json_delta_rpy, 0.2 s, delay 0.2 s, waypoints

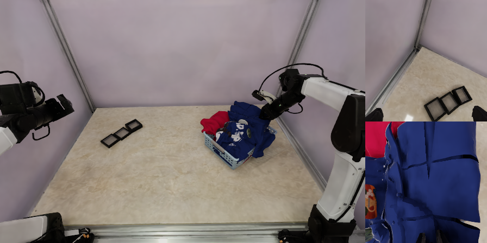R 448 -352 158, 37 31 -87, 62 -78 -1, 11. L 360 469 285, 88 21 -43, 35 -89 29, 91. Camera -166 -3 662, 76 1 -65, 0 -100 -2

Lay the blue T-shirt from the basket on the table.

{"right": {"position": {"x": 0.7, "y": 18.0, "z": 66.2}, "rotation": {"roll": 0.2, "pitch": 0.3, "yaw": -2.4}, "grip": 0.00}, "left": {"position": {"x": 0.0, "y": 0.0, "z": 0.1}}}
